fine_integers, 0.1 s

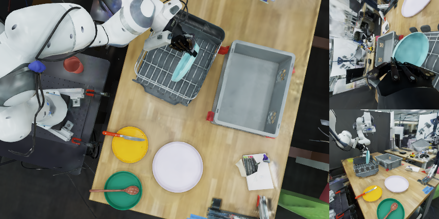R 566 352 291, 78 -31 -55, -60 -9 -79, 3. Camera 523 59 1207, -1 6 -100, 97 24 0
56566,35196,29145,-16787,17959,-11965,309

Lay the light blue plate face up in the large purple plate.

58027,31529,31864,-16528,19660,-11495,0
